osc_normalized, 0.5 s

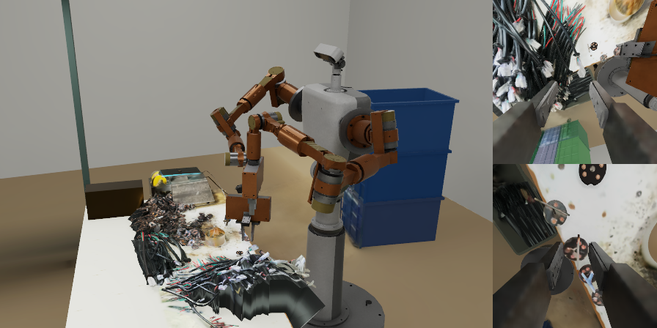R 393 198 24, 9 19 -98, 86 -51 -1, 24. L 427 337 205, 1 0 -100, -50 -87 0, 33. Camera 941 1674 878, -32 -88 -34, -94 34 0

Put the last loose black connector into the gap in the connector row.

[0.006, -0.008, -0.036, 0.008, 0.003, -0.001, 0.51, 0.000, 0.000, 0.000, 0.000, 0.000, 0.000, 0.25]
